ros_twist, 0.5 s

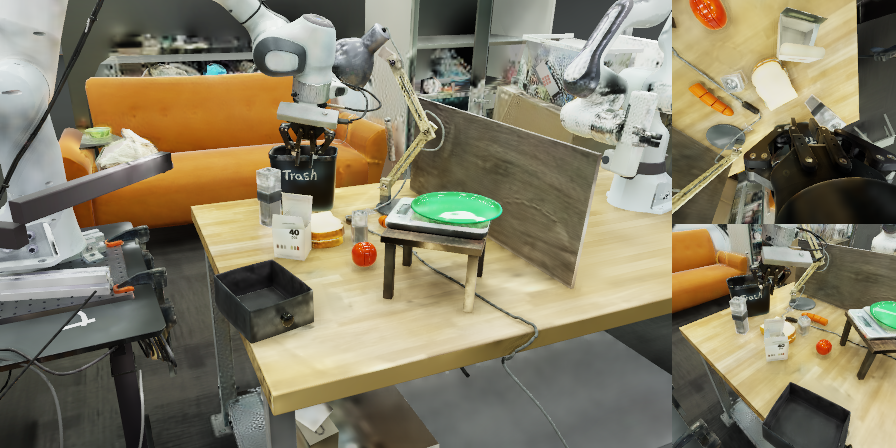R 589 30 196, -2 26 -97, -85 50 15, 28. Camera 103 -1239 576, 38 84 -38, 91 -41 0

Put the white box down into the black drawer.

twist: {linear: {x: -0.055, y: -0.219, z: -0.033}, angular: {x: 0.16, y: 0.03, z: -0.08}}
gripper: {position: 0.028}
